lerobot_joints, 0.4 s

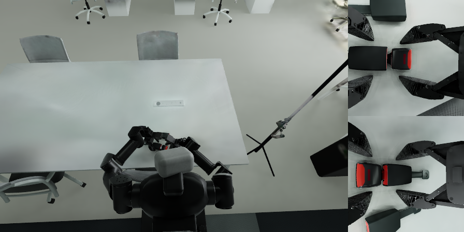R joints -24 -17 46 -96 3 49 41, 433 60 16, 21 61 -76, 95 -32 0, 69. L joints -41 31 -52 -79 -22 14 -79, 456 120 18, -11 -33 -94, -95 32 0, 69. Camera -143 5 1428, 53 -2 -85, -4 -100 0
{"right_j1.pos": -24.5, "right_j2.pos": -17.4, "right_j3.pos": 46.1, "right_j4.pos": -96.0, "right_j5.pos": 2.8, "right_j6.pos": 49.2, "right_j7.pos": 40.7, "right_grip.pos": 75, "left_j1.pos": -40.9, "left_j2.pos": 31.5, "left_j3.pos": -52.3, "left_j4.pos": -78.9, "left_j5.pos": -21.6, "left_j6.pos": 14.1, "left_j7.pos": -78.6, "left_grip.pos": 75}

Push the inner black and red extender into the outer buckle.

{"right_j1.pos": -24.7, "right_j2.pos": -18.4, "right_j3.pos": 45.5, "right_j4.pos": -99.5, "right_j5.pos": 2.7, "right_j6.pos": 52.4, "right_j7.pos": 41.7, "right_grip.pos": 75, "left_j1.pos": -41.4, "left_j2.pos": 32.1, "left_j3.pos": -51.8, "left_j4.pos": -81.2, "left_j5.pos": -21.7, "left_j6.pos": 16.0, "left_j7.pos": -80.3, "left_grip.pos": 76}
